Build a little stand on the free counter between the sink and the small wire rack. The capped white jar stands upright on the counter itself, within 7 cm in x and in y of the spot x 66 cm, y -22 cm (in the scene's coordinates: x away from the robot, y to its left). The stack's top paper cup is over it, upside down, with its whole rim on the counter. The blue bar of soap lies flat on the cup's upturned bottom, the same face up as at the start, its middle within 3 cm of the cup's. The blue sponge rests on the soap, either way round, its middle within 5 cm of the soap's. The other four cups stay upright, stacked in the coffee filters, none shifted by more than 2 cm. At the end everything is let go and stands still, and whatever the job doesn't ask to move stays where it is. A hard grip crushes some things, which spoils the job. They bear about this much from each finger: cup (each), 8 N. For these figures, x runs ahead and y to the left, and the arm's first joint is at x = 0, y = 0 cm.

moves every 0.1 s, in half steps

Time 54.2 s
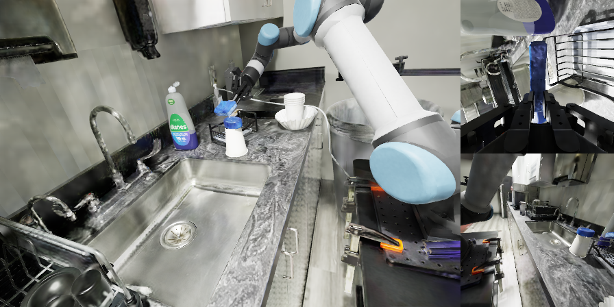C528 R496566486443550435545586526011

hold
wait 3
R501498496499498501490
R504492490499496504490
R511476469492488511490
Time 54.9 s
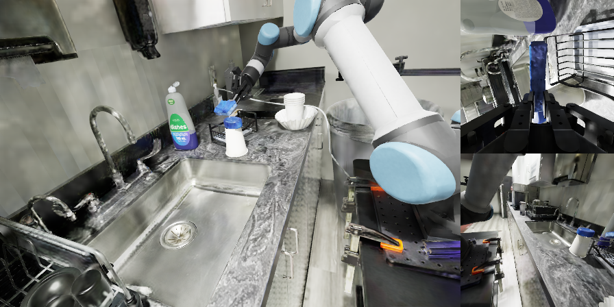C528 R497566485443549434544586526011

R517460447489480517490
R528456419484470526490
R536460393479464533490
R543482377477460539490
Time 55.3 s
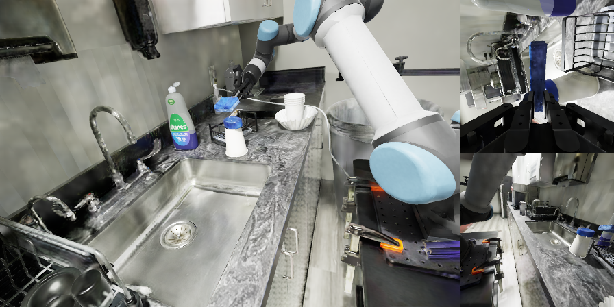C528 R500561477446540426532591526011

R545504366475458540490
R541526379478464537490
R535540395481468532490
R524546426485478522490
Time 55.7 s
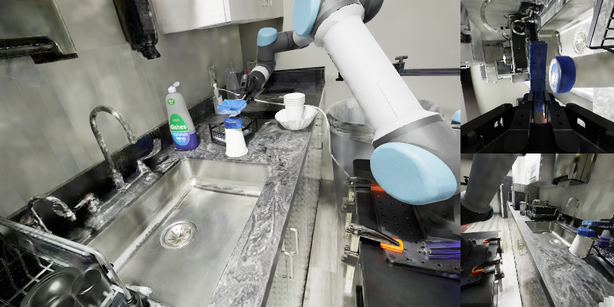C528 R505562463454526415514597522011

R515548450490486513490
R508540472493492507490
R505532483494496503490
R501524490
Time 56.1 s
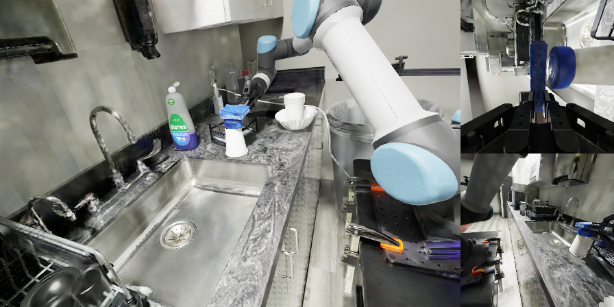C528 R506566459456522413509598520011

R501518493
R500514494
R500512494
R499510496
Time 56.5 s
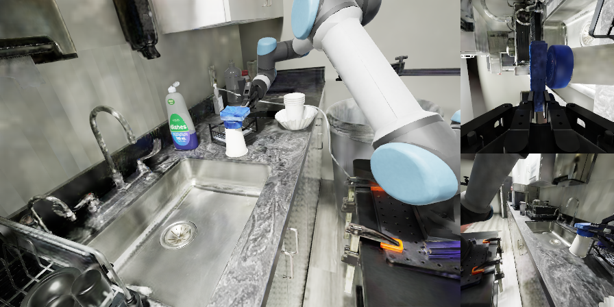C528 R506567458457521412509598519011

R500508497
R499506499499500499514
R500502500500500500509
R500500500500500500519
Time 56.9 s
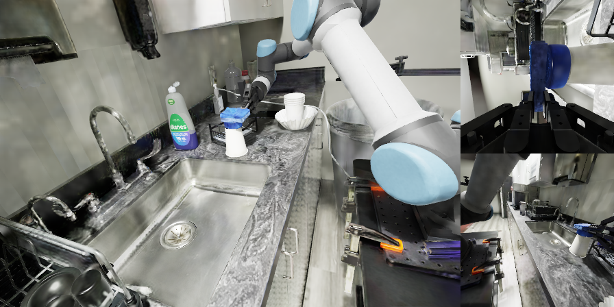C528 R506568458457520412509598518012

R500500500500500500519
R500498500500500500531
R500498500500500500521
R501498501500500500521
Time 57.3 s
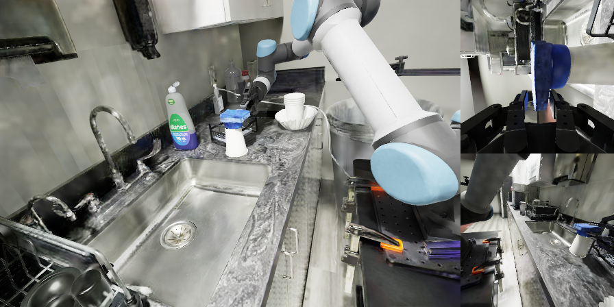C528 R506568458457520412509598518033

R501498501500500500516
R501498501500500500509
R499500501
R499500501
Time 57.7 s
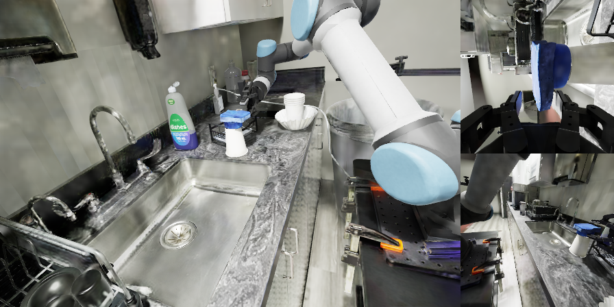C528 R506568458457520412509598518046

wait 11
R503500503
R503500506
R507498515
R515496525
R523484536
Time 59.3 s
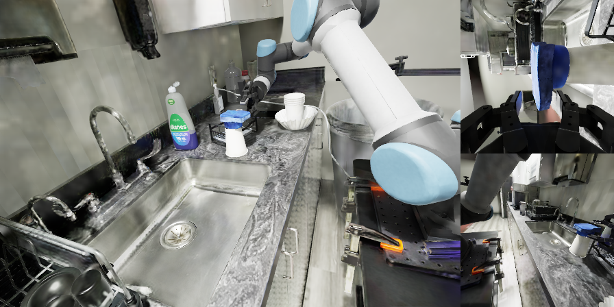C528 R506568459457520412509598518046

R531474543
R542452546500500500539
R548432546500500500539
R552422541500500500539
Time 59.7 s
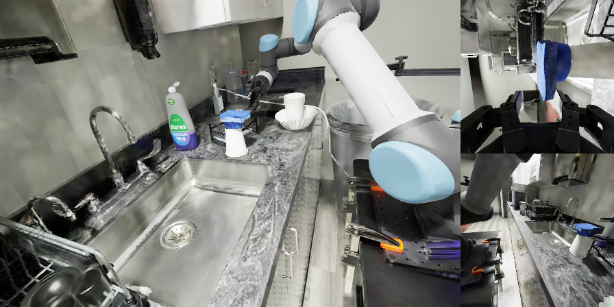C528 R510564464457520412509598518046

R552416536500500500539
R542430526500500500531
R532446519500500500516
R521462512
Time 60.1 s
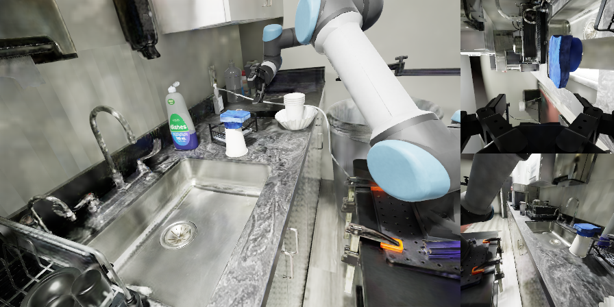C528 R515555468457520412509598518085

R513476507
R510484504
R506490503
R504492501
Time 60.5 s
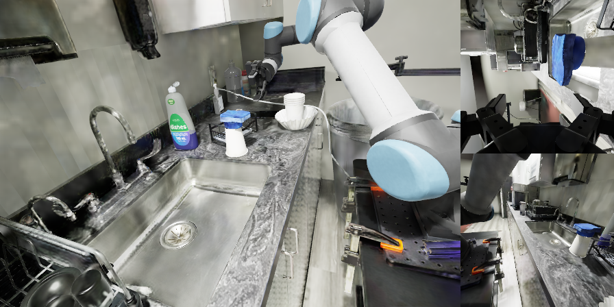C528 R516553469457520412509598518085

R504494501
R503494500
R503494500
R503496500
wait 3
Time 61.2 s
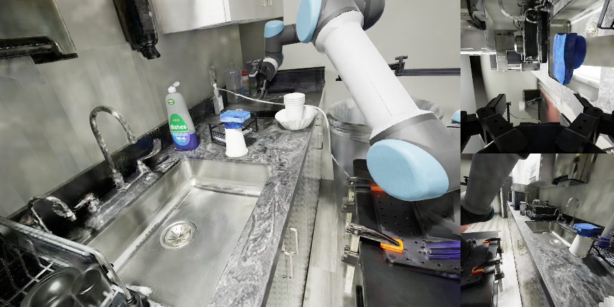C528 R517553469457520412509598518085

hold
hold
hold
hold
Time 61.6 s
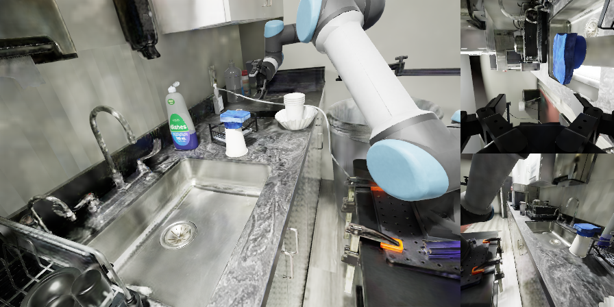C528 R517552469457520412509598518085

hold
hold
hold
hold
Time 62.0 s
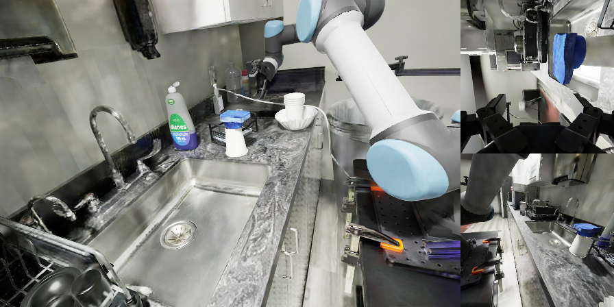C528 R517553469457520412509598518085

hold
hold
hold
hold
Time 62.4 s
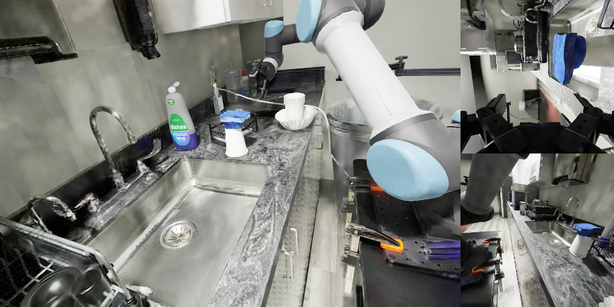C528 R517553469457520412509598518085

done
